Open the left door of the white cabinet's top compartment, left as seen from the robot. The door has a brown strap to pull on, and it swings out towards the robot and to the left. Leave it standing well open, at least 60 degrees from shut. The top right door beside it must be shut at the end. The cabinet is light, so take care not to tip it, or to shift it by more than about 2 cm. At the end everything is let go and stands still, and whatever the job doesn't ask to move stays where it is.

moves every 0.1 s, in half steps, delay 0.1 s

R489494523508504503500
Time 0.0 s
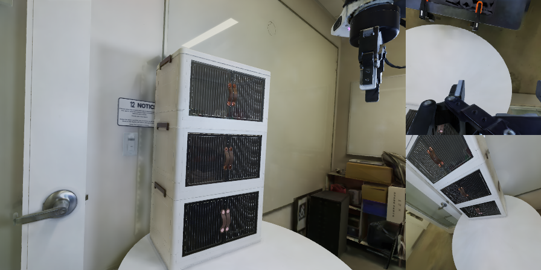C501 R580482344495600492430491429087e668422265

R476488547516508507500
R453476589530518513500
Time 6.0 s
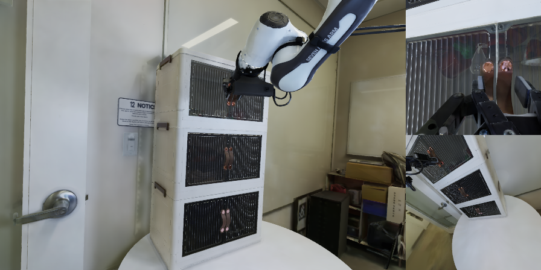C501 R530465453487543589401500486039e596417304

R497490503501500501493
R497492503501500501488
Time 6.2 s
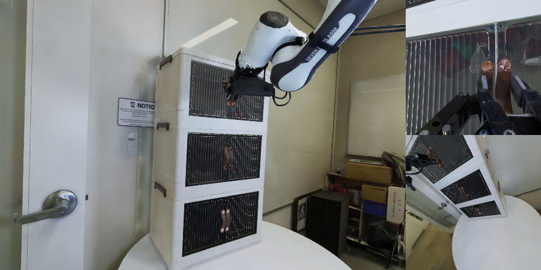C501 R530465453487543590401500486031e596417304

R503492503501502499493
R503492503501502499473
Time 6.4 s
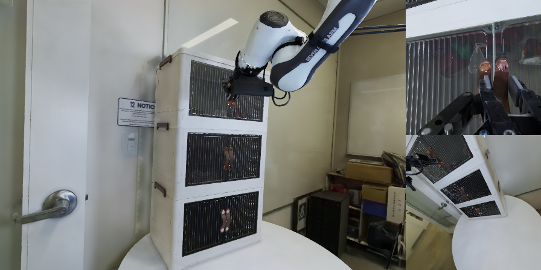C501 R529465453487543589401499485024e596417304

R508490508501502499479
R514490497501502499480
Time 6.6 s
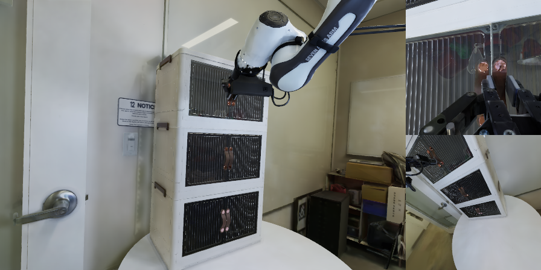C501 R529465453486543589401499485020e596417304

R520490489501504499480
R528490472
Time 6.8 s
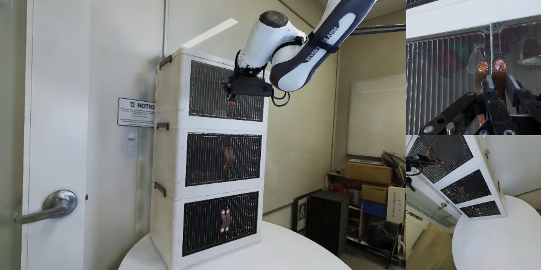C501 R529465452486543589401499485020e596417303

R534490458501506499490
R538490436503508497490
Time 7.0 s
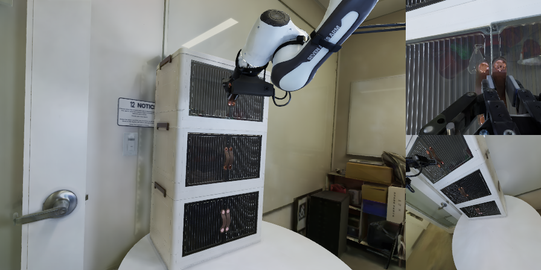C501 R530465451487543589401498486020e597417302

R542490421501510496490
R539490407503514494490
